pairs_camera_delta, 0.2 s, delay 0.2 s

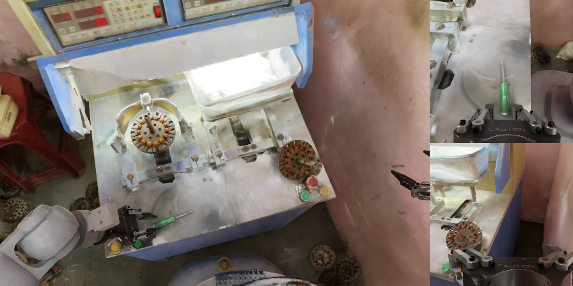R 446 42 696, -42 -43 80, 87 -44 22, 101. L -158 214 800, 50 17 85, 33 87 -37, 30. Camera 845, 0 -39 -92

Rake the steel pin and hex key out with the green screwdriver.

L: position x=+0 y=+4 z=+8 rotation rx=-0.2 ry=+0.0 rz=+0.0 grip=-1
